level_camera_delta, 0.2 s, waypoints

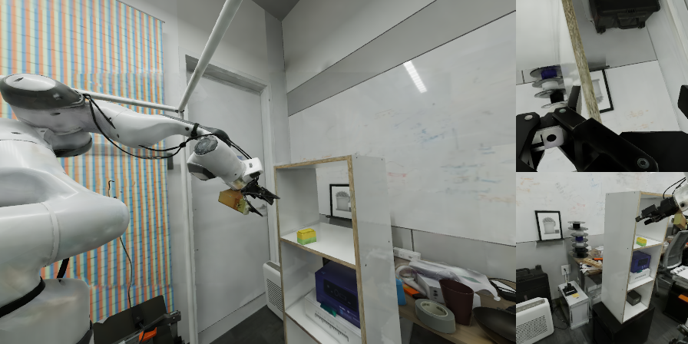R 18 96 656, 44 56 70, -72 -23 65, 88. Camera 253, 0 -4 100, 100 6 0

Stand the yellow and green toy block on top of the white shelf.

R533525456495515485500
